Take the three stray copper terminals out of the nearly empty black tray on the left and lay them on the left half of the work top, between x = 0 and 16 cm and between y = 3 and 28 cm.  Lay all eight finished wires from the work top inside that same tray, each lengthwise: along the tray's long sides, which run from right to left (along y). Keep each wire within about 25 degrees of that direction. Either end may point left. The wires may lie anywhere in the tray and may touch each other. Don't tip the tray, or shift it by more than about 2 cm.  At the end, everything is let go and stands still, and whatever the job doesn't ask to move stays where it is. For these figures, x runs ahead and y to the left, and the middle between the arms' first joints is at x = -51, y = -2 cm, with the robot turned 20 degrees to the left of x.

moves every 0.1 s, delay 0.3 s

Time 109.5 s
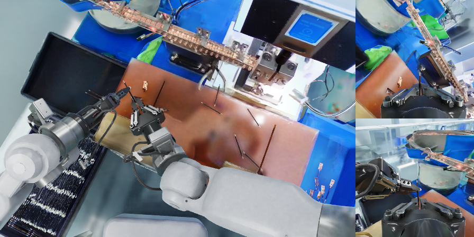C574 R467670314455543578587501550005e578594230 L466670321549549572564424508003e368663205

R522495478 L459498513500498501497
R530496473499499499500 L449500514498497501497
R540500471497497497500 L437500518493492502497
R543501471495495496500 L432500520489488502497
R549504474495496496500 L433502522489487502497
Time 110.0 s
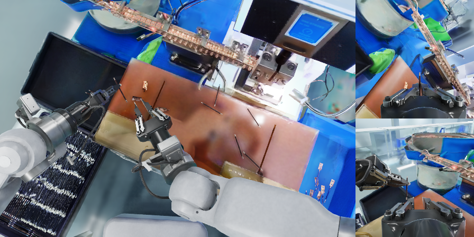C574 R475667307455543578587500550018e586592221 L454670325548550572565424510003e364659204

R548504476496496496500 L434508522489487503497
R550508477495496496500 L440525519487487503497
R550507479495496496500 L446535517488487503497
R552508481495497496500 L461552512487488502497
R551507481496497496500 L473561509487488502497
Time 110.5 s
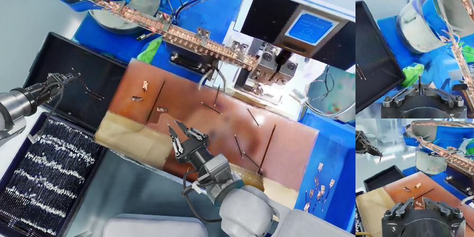C574 R496669294452552571582499557018e602591197 L425676334532566568564432536003e360653206

R552507482496497496500 L484566506486488502497
R552508483495497496500 L490567504486488503497
R553508484495497496500 L494567504487488503497e533516520
R553509484496497496500 L495567503487488502497e536515521
R553511486497498496500 L496568503487488501497
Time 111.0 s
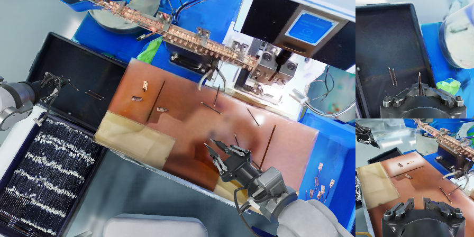C574 R521673282451562561577499563018e611599166 L409704339514582555556447564003e367655213

R552514487496498496500 L494567505487487503497
R547520489496497497500 L497563506490490502497
R542526492496498497500 L499558507493494501497
R531529495497500498500 L495548506496497501497
R519528498 L498538505
